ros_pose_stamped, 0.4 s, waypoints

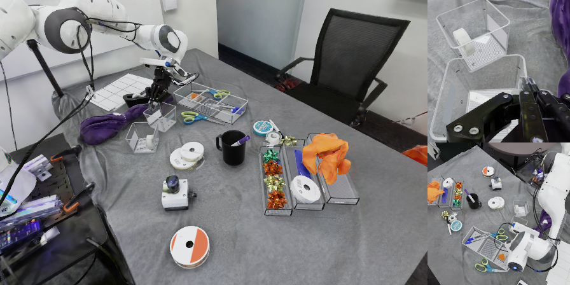R 515 121 76, -73 -38 -57, -39 92 -11, 3. Camera 269 -715 621, 40 62 -68, 81 -58 -5
pose: {position: {x: 0.5150, y: 0.1207, z: 0.0759}, orientation: {x: 0.150, y: -0.872, z: 0.140, w: 0.444}}
gripper: {position: 0.0029}

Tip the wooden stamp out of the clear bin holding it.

pose: {position: {x: 0.5140, y: 0.1222, z: 0.0769}, orientation: {x: 0.153, y: -0.872, z: 0.137, w: 0.445}}
gripper: {position: 0.0000}
